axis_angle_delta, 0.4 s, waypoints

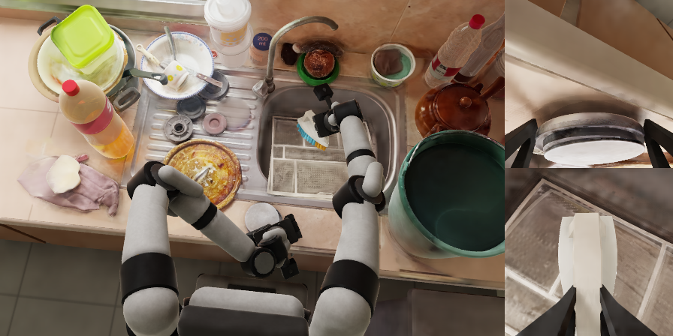R 582 -170 -3, 23 28 -93, 46 -88 -15, 17. L 246 -42 18, 33 17 -93, -49 87 -1, 88. Camera 3 -10 1225, 33 2 -94, 8 -100 0

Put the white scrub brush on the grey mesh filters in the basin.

right position: -0.2 0.1 -0.3; rotation: 0.31 0.95 0.09 0.4; gripper: 5.0
left position: -0.1 0.0 -0.1; gripper: 9.0
